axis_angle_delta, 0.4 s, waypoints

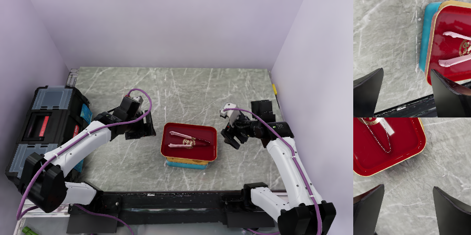R 233 -226 189, 44 50 -75, 83 -54 13, 70. L 255 110 139, 43 -36 -83, -3 -92 38, 70. Camera -172 13 979, 52 -3 -86, -1 -100 3

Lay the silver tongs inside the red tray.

right position: -0.2 -0.3 0.8; rotation: 0.38 -0.76 0.53 1.8; gripper: 7.0
left position: 0.0 0.0 0.0; rotation: 0.29 0.10 -0.95 0.1; gripper: 7.0
